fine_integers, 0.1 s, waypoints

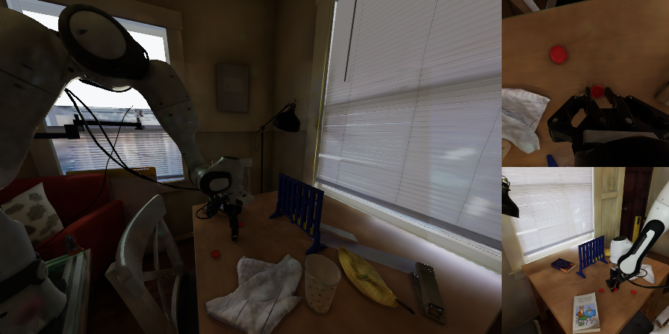R 536 -66 11, -1 0 -100, 54 84 0, 43. Camera 196 -511 453, 69 69 -24, 71 -71 0
53608,-6556,1108,-8827,-30080,-9,4266

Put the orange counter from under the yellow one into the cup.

53537,-6711,1353,-8797,-30139,-70,3
